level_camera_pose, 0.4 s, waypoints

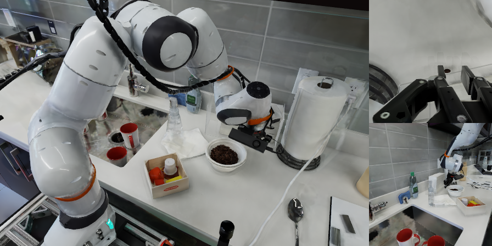R 288 704 738, 19 94 29, -82 -1 58, 28. Camera 733, 0 63 78, 100 0 0
R572676435519594529418499558028

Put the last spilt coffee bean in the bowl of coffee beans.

R575680438522593530418500558028
